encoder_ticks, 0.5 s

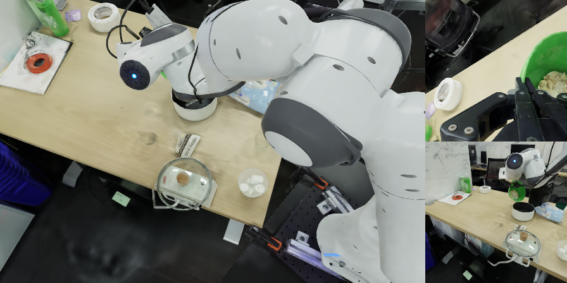R joints 18 35 -19 -97 -75 146 -20, 785 -81 227, 55 -65 -52, -77 -16 -62, 4. Camera 212 314 865, 30 -33 -90, -75 -67 -1
2253,2449,1827,943,1194,3704,1822,4

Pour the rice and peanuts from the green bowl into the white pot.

2420,2352,1734,684,765,3557,2459,0
